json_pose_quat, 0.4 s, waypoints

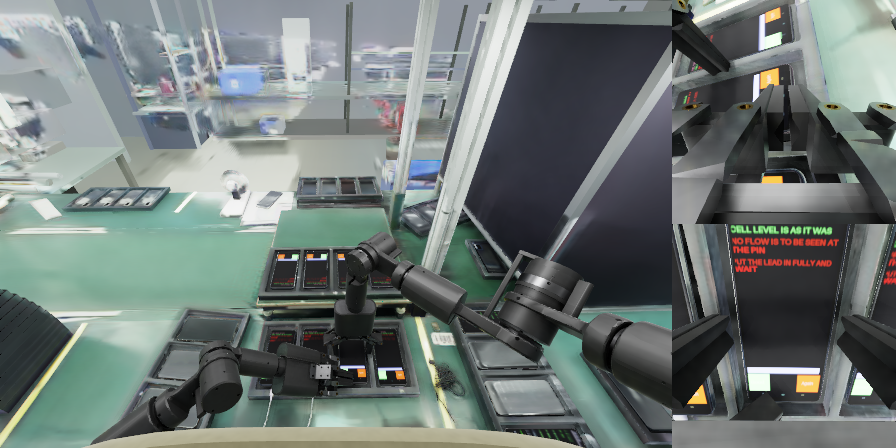R 496 -47 21, 0 0 -100, 2 -100 0, 77. L 417 -28 35, 18 -71 -68, -95 4 -30, 4. Base. Camera 113 0 753, 80 0 -61, 0 -100 0
{"right": {"position": [0.496, -0.047, 0.021], "rotation": [0.001, 1.000, 0.011, -0.001], "gripper": 0.077}, "left": {"position": [0.417, -0.028, 0.035], "rotation": [0.177, 0.591, -0.699, 0.361], "gripper": 0.004}, "base": [0.000, 0.000, 0.000]}

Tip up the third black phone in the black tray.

{"right": {"gripper": 0.078}, "left": {"position": [0.419, -0.027, 0.045], "rotation": [0.174, 0.591, -0.697, 0.368], "gripper": 0.005}, "base": [0.000, 0.000, 0.001]}
